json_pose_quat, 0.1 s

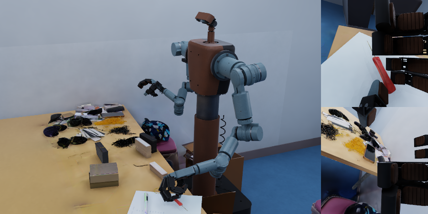R 281 -418 182, 79 2 -61, -2 100 0, 100, tips -76 -56 119, -104 -169 115, -80 -183 111, -14 -81 61, 5 -92 53. L 470 614 22, -2 54 -84, 92 33 20, 12, tips -69 83 99, -71 111 106, -43 107 97, -12 83 61, 8 91 52. Camera 937 1743 893, -32 -88 -34, -94 34 0
{"right": {"position": [0.281, -0.418, 0.182], "rotation": [0.442, -0.006, 0.897, 0.005], "gripper": 0.100, "thumb": [-0.076, -0.056, 0.119], "index": [-0.104, -0.169, 0.115], "middle": [-0.080, -0.183, 0.111], "ring": [-0.014, -0.081, 0.061], "little": [0.005, -0.092, 0.053]}, "left": {"position": [0.470, 0.614, 0.022], "rotation": [0.165, -0.529, -0.800, -0.231], "gripper": 0.012, "thumb": [-0.069, 0.083, 0.099], "index": [-0.071, 0.111, 0.106], "middle": [-0.043, 0.107, 0.097], "ring": [-0.012, 0.083, 0.061], "little": [0.008, 0.091, 0.052]}}

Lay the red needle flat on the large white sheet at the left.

{"right": {"thumb": [-0.076, -0.057, 0.119], "middle": [-0.080, -0.182, 0.111], "ring": [-0.014, -0.082, 0.062]}, "left": {"position": [0.471, 0.614, 0.020], "rotation": [0.162, -0.529, -0.800, -0.233], "gripper": 0.010, "thumb": [-0.070, 0.083, 0.099], "index": [-0.071, 0.112, 0.106], "ring": [-0.012, 0.082, 0.061]}}
